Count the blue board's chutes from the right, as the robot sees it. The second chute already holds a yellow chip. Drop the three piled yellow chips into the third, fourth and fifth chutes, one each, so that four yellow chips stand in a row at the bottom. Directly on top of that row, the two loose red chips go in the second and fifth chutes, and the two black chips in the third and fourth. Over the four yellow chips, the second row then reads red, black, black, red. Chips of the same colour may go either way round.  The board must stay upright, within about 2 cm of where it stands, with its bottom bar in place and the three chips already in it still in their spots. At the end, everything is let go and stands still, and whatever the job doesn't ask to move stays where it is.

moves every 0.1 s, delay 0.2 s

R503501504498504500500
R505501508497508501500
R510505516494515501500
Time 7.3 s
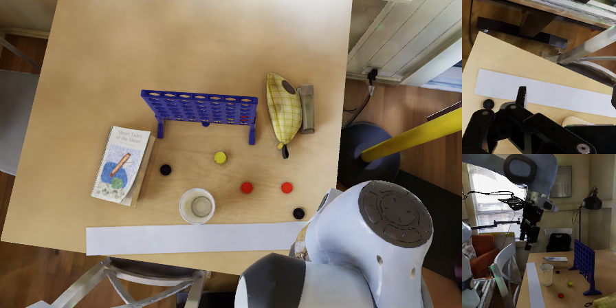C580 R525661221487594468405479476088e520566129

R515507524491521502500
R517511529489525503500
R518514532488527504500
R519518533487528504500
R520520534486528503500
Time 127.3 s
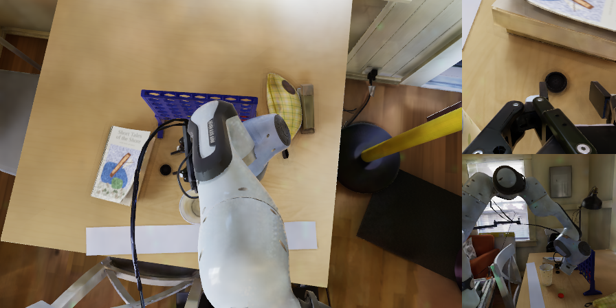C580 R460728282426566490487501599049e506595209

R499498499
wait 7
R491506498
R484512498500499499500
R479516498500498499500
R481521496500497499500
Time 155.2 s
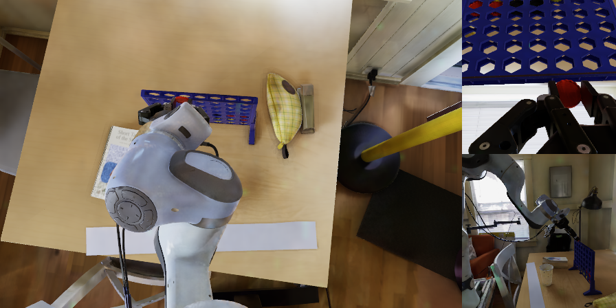C580 R474673307506576564401499511030e505570175

R498499514503497499490
R499498511503497499490
R499497509502497499490
R498496508502497499490
R498495507502498500490
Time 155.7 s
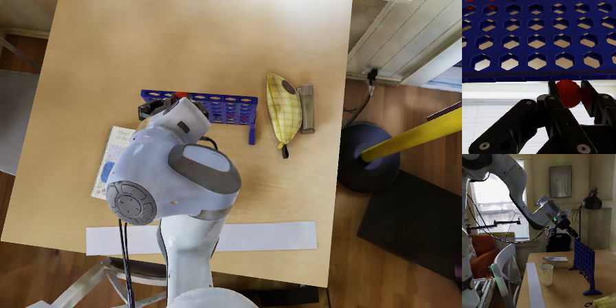C580 R473675310507576565401500510030e503571177

R498495507502498500490
R499496506
R500498504
R500500502
hold
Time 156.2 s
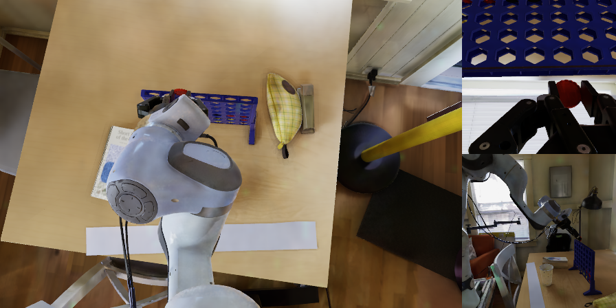C580 R473673311506575566400500509030e503571178

hold
hold
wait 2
R500502500
R500505500
R500507500
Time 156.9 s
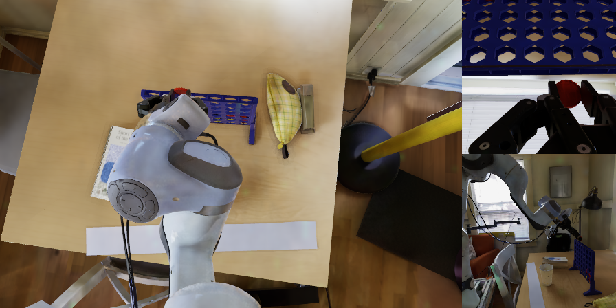C580 R473674312506574567400500508030e503571178

R500508500
R500508500
R500507501
R499506501
R499504501
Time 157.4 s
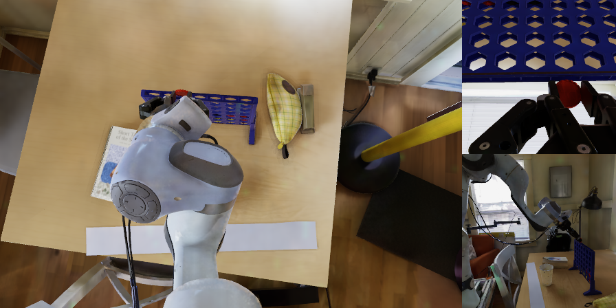C580 R473676311505574567400500508030e502572179

R499502501
hold
hold
hold
R500500500500500500519
